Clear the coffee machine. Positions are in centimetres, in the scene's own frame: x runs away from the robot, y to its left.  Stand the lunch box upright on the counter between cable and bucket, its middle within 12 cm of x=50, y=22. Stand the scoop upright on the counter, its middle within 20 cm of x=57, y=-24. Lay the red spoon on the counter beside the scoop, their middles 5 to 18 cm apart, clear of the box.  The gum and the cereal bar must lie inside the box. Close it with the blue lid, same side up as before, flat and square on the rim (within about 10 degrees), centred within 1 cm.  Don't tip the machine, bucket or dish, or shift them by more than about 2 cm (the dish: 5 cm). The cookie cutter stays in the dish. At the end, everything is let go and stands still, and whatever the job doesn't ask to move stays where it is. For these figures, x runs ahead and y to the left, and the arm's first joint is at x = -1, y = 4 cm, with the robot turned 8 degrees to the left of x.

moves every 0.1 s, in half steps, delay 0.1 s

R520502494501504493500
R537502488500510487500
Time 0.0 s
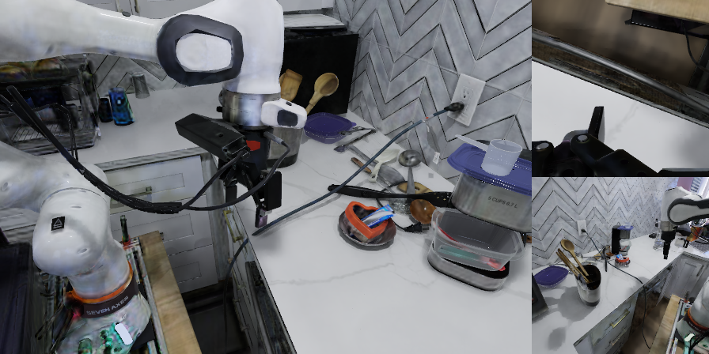C535 R488599358493598480437511577088e376525347

R565504478501516475500
R585506468499522467500
R571506468499520471500
R573508467499522471500
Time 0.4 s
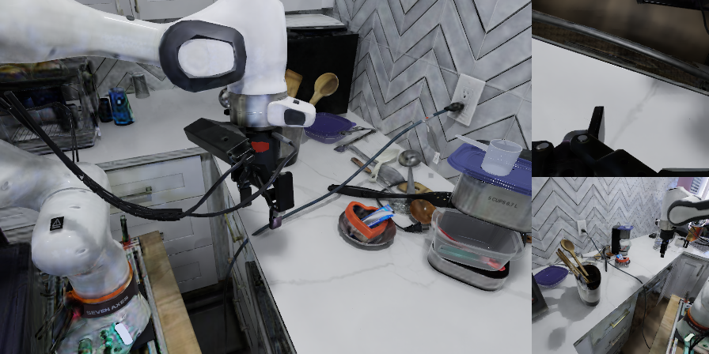C535 R496600356502598481444517581088e377525348

R581506465499524467500
R571506468497520472500
R576506468498522470500
R584506466499524467500
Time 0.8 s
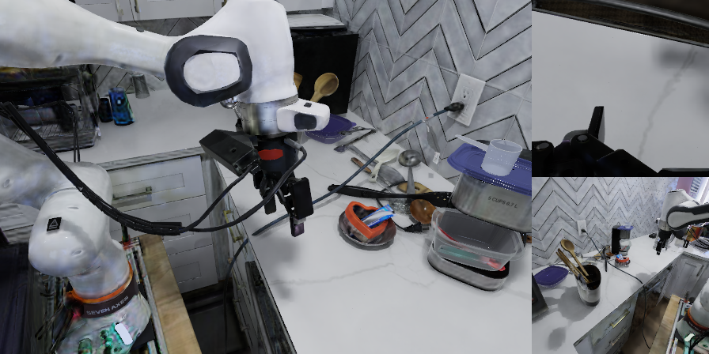C535 R506600353514597481454524586088e379524350

R572506470499520471500
R577508470501522470500
R584508471501524468500
R574506473502520472500
